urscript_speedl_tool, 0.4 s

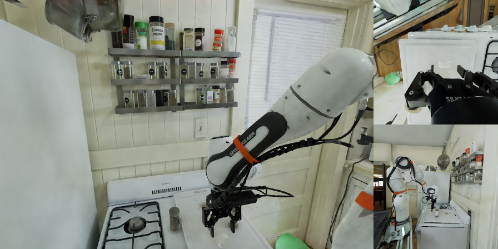R 126 524 539, 4 98 -17, -97 0 -24, 74. Camera 638, 0 23 97, 100 0 0

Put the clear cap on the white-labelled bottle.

speedl(in_tool([-0.004, 0.000, 0.029, 0.00, 0.00, 0.00]), a=5)
rq_move(36)
